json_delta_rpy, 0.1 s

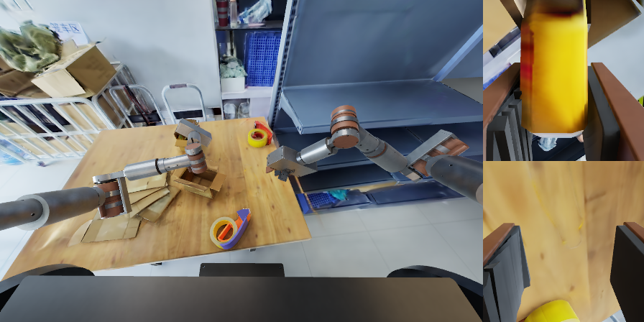R 510 -123 148, 27 45 -85, 0 88 47, 35. L 782 233 149, 89 23 -38, 4 81 59, 18. Base. Head 0 52. Camera 156 -3 652, 63 1 -78, 0 -100 0

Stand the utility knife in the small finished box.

{"right": {"grip": 0.46}, "left": {"position": {"x": 0.3, "y": -0.4, "z": 0.5}, "grip": 0.06}}
